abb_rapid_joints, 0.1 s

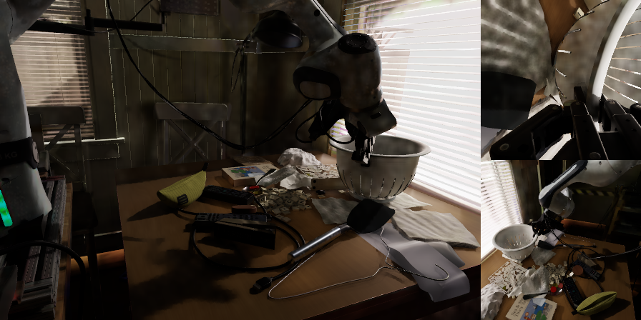R joints -3 49 -4 -88 64 155 0, 793 -62 150, 51 30 -81, 69 41 59, 14. Camera 139 -663 383, 42 87 -28, 90 -43 2
MoveAbsJ [-3.0,48.9,-4.2,-87.9,64.0,154.7,-0.1], vmax, fine, tool0;
g_MoveTo 14.0;

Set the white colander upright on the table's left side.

MoveAbsJ [-1.1,40.5,-7.0,-93.1,60.1,151.2,5.0], vmax, fine, tool0;
g_MoveTo 0.2;
